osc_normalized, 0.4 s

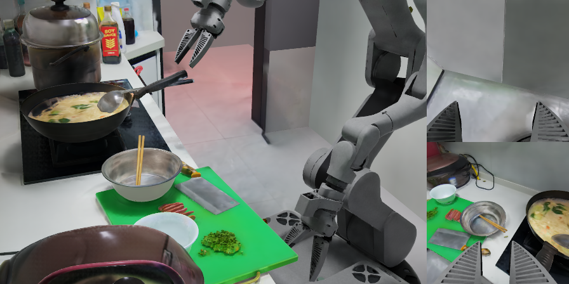R 489 -229 307, 71 23 -67, 31 -95 0, 45. L 430 232 -168, 49 0 -87, -2 -100 -2, 119. Base. Camera 1275 1055 785, -51 -74 -44, -82 57 0

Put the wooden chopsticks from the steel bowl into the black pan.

[0.000, 0.000, 0.000, 0.000, 0.000, 0.000, 0.25, 0.000, 0.000, 0.000, 0.000, 0.000, 0.000, -0.98, 0.032, 0.005, 0.004]
